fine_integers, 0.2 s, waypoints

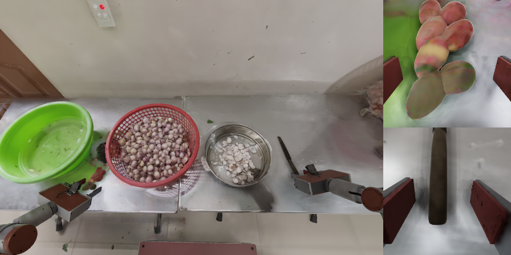R 543 -433 22, 49 10 -87, 21 -98 0, 49. L 490 451 17, 64 -27 -72, -40 -92 -1, 78. Camera 303 3 796, 52 3 -85, 1 -100 -2
54264,-43336,2223,-29692,-3132,-7993,4874,49032,45110,1669,27247,-5777,11008,7843

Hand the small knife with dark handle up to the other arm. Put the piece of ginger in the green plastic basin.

54279,-43289,2243,-29669,-3127,-7987,4797,49038,45090,2112,27254,-5794,10970,7692
